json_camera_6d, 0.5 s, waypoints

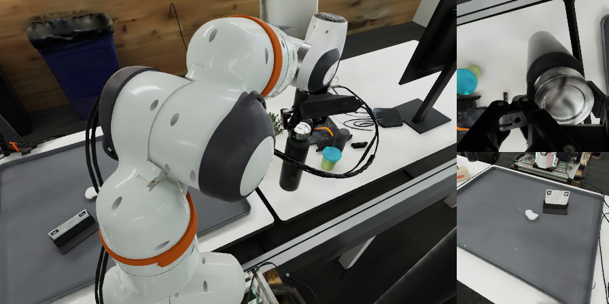R 215 -55 873, 1 69 73, -98 15 -13, 57. Camera 892, 0 -68 -73
{"arm": {"position": [0.215, -0.055, 0.873], "rotation": [0.195, 0.711, -0.676, -0.981, 0.146, -0.130], "gripper": 0.057}}

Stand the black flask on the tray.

{"arm": {"position": [0.016, -0.072, 0.859], "rotation": [0.426, 0.661, -0.618, -0.905, 0.312, -0.291], "gripper": 0.016}}
